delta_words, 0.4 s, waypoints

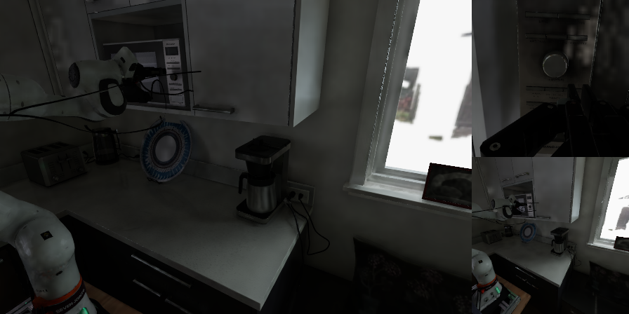R -295 37 1057, 51 1 86, -86 1 51, 11. Camera 710, -1 36 93, 100 2 0

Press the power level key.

R right 1 up 3 away 2 tipaway 0 close 1
